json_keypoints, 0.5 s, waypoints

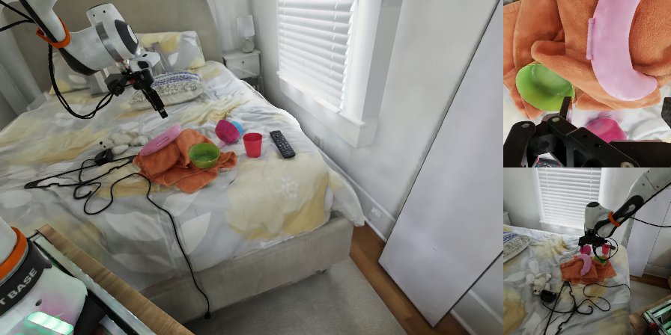R 582 319 198, 20 -8 -98, 43 90 1, 89. Camera 44 -428 535, 67 47 -58, 52 -85 -9
{"arm": {"points": [558.3, 328.9, 315.1, 558.5, 270.0, 197.2, 605.0, 368.5, 198.4]}}

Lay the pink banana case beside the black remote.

{"arm": {"points": [531.8, 358.3, 307.7, 544.4, 287.2, 197.5, 577.7, 390.6, 188.4]}}
